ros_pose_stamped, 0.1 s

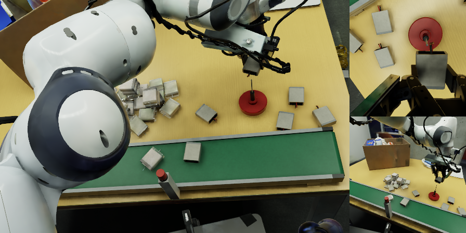R 685 -303 148, -5 -9 -99, 51 86 -10, 41. Camera 109 -225 871, 53 16 -84, -6 -97 -22
pose: {position: {x: 0.6854, y: -0.3027, z: 0.1478}, orientation: {x: -0.263, y: -0.963, z: 0.050, w: 0.014}}
gripper: {position: 0.0410}

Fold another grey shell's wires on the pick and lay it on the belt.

pose: {position: {x: 0.7073, y: -0.2918, z: 0.1090}, orientation: {x: -0.188, y: -0.981, z: 0.051, w: 0.010}}
gripper: {position: 0.0010}
